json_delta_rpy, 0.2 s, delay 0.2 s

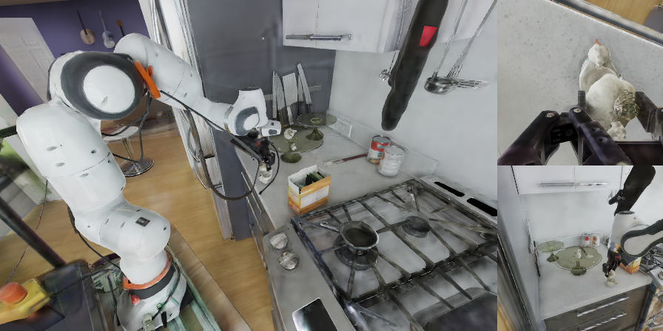R 545 60 82, 12 0 -99, 8 100 1, 49. Camera 50 -480 589, 50 66 -56, 75 -65 -10

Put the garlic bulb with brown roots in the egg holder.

{"arm": {"position": {"x": -0.1, "y": 0.4, "z": 0.1}, "grip": 0.10}}
